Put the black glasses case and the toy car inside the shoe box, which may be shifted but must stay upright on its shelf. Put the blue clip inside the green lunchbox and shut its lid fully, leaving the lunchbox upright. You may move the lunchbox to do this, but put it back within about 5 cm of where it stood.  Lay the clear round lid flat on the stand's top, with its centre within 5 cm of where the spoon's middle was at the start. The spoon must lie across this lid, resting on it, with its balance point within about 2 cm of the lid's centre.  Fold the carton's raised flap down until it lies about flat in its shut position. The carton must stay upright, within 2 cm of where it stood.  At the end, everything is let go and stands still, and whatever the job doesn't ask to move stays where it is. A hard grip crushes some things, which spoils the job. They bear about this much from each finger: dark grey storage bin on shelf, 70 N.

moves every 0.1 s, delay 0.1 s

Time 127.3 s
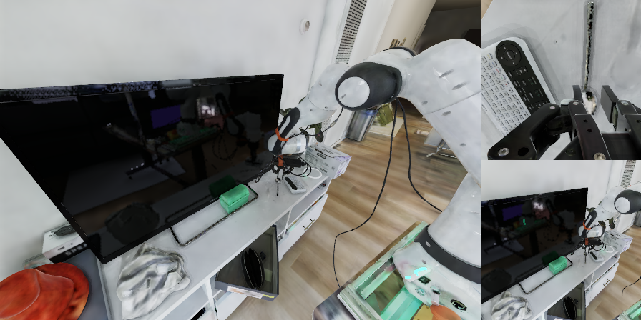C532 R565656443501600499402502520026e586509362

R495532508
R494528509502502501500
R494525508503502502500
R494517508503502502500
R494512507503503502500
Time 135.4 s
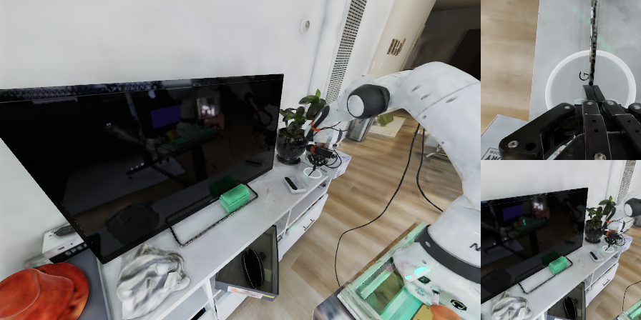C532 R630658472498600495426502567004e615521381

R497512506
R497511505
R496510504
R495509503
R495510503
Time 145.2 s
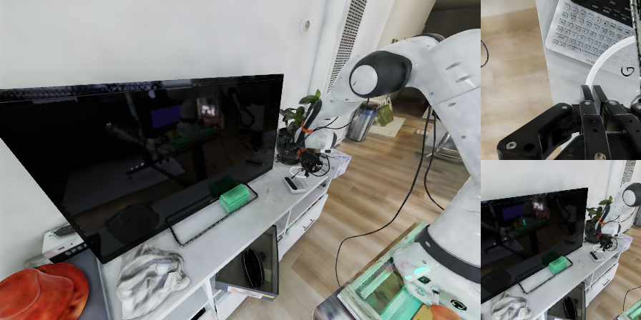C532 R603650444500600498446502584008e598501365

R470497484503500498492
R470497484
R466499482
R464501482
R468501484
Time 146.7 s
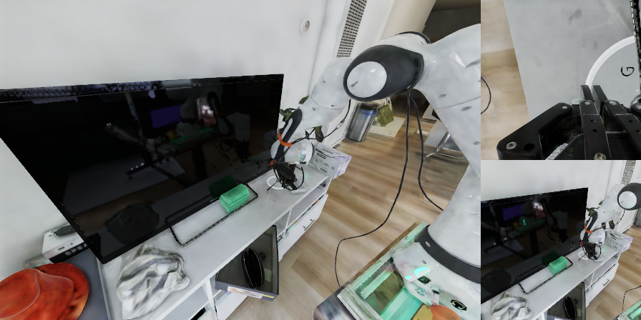C532 R567656424500600497446502584008e583501354

R497521510503501499492
R496521511503501500492
R496518511503501500492
R497517511503501500492
R498517512503501500492
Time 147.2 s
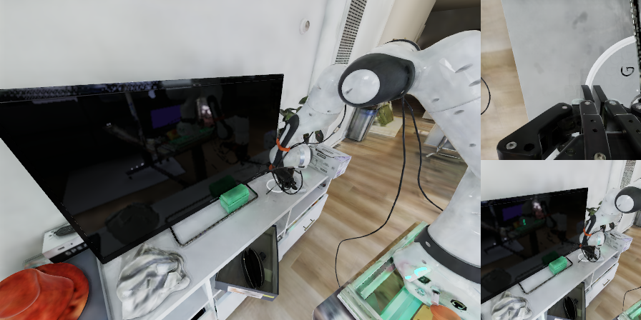C532 R567660423502600498445503584008e582505355

R498517512503502501492
R498518512503502501492
R498517512503502501492
R498514512
R498511512
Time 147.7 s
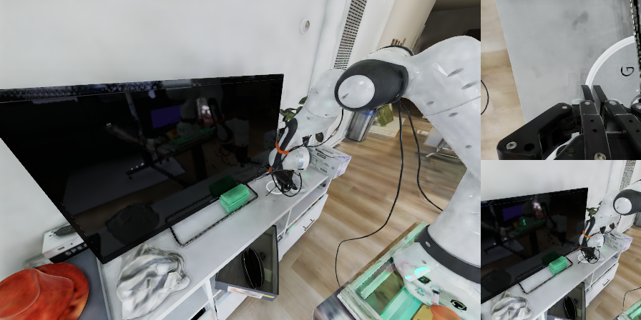C532 R567664424502600498446503584008e581507356

R498509511
R498508511
R499508509
R500506506
R500504503
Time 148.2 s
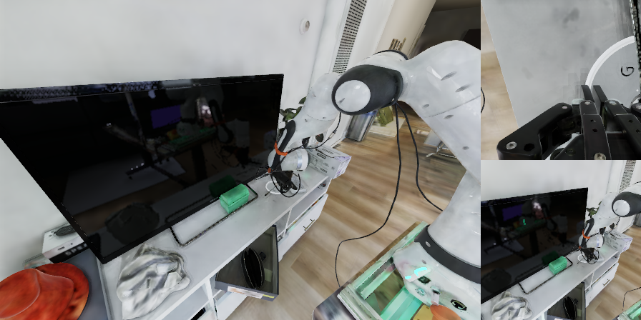C532 R566666426501600500448500585008e580509357

hold
hold
R500498499
R500498499
R501498499
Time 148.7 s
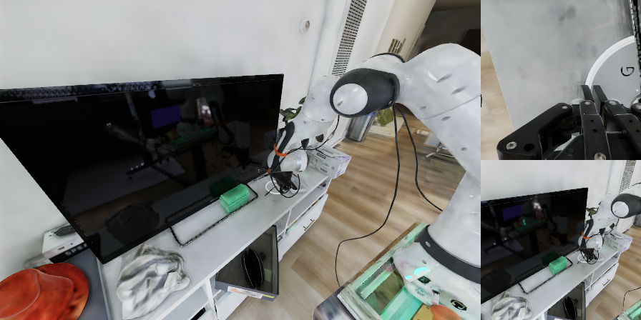C532 R566666427501600501447500585008e580511357

R501498499
R501498499
R500498499
R500498499
R500498499
R500498499
R500498499
R500498499
R500498499
R500498499
R500498498
R500499498
R501499498
R501500498
R501500498
R501500498499500500520
R501500498499500500520
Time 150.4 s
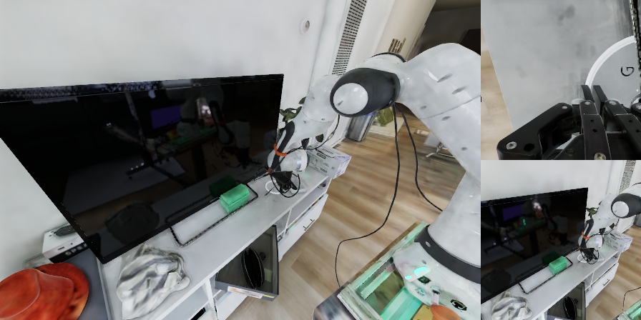C532 R566666427501600501447500585008e580510357

R501500498499500500520
R501500498499500500510
hold
hold
hold
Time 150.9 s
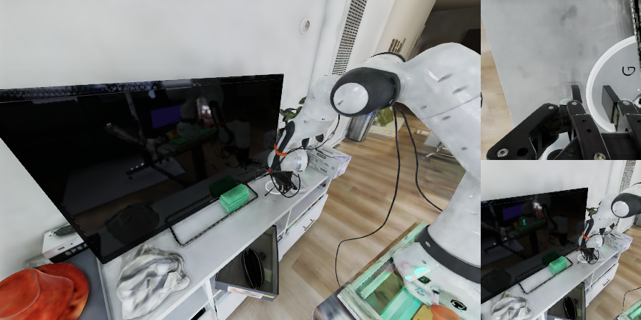C532 R567666426501600500447500585027e580510357

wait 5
R500490500
R500480500
R502467497500500500540
R506457495500499499540
R513446486500499498540
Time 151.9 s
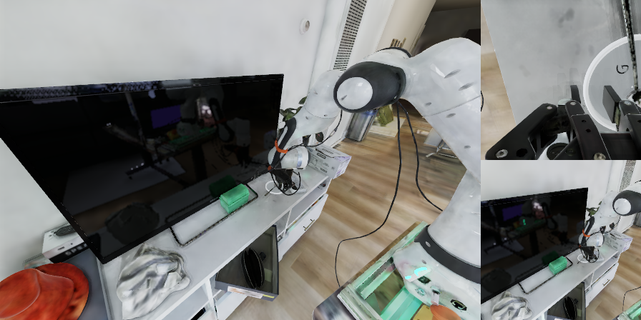C532 R567658427499600500447500585044e583503354

R519438477500499498540
R522434470500500498538
R524433465500501499528
R521442468500501499519
R518452472501502499510
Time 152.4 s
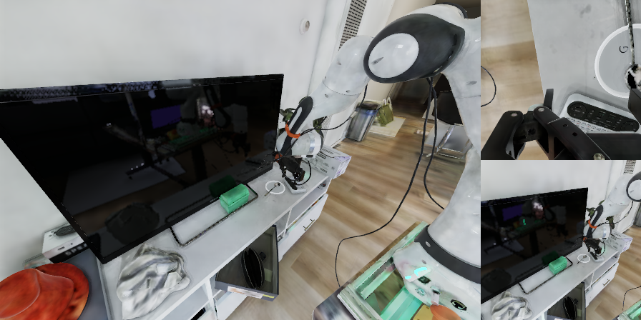C532 R573639420500600499445501583086e589488346

R511469481
R506483489501503499500
R502492496501503498500
R501497501501503498500
R500498504502503498500
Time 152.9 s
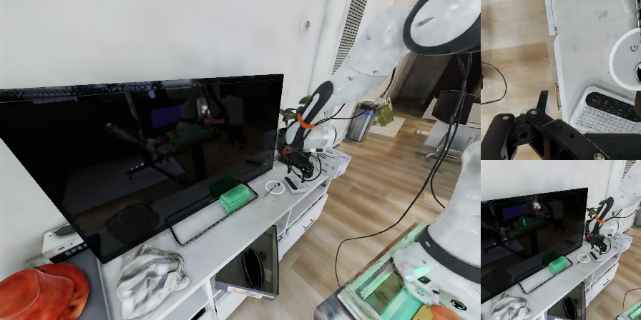C532 R576631414499600498444501583087e595479339

R499498505502503498500
R499498505502502498500
R499499504
R499500504
R500501503
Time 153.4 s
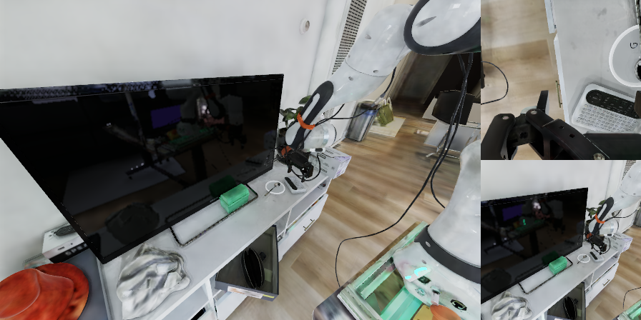C532 R576630414501600500446501584087e594479339

R501501503
R501501503
R500501503
R500501502
R499501502
R499501502
R499501502
R499501502
R499502502
R499502501
R500501501
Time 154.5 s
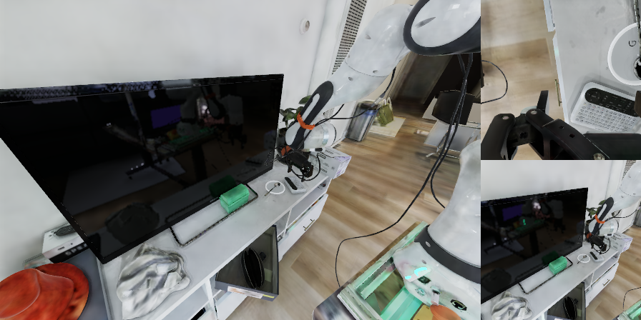C532 R576631415501600500446500584087e594479339

hold
hold
hold
hold
hold
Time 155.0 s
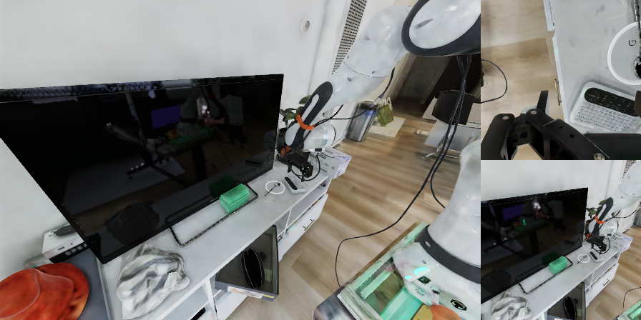C532 R576631415501600500446500584087e594480339

hold
hold
hold
hold
hold
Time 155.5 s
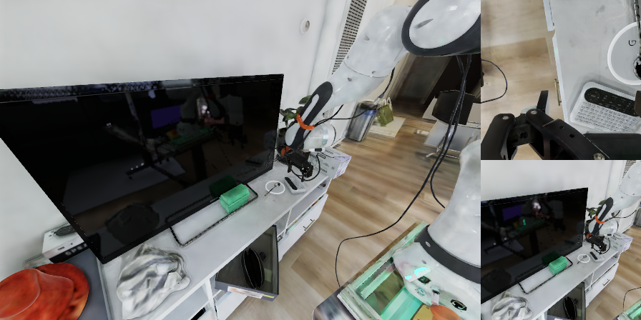C532 R576631415501600500446500584087e594480339

hold
hold
hold
hold
hold
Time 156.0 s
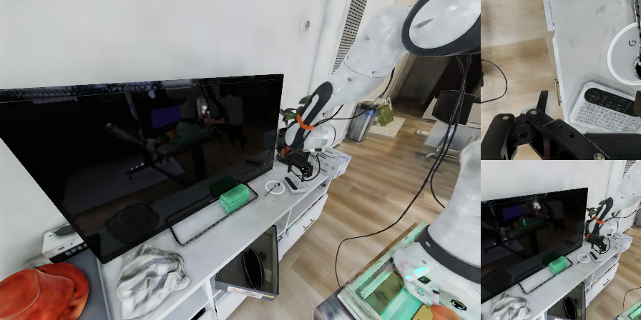C532 R576631415501600500446500584087e594480339

done
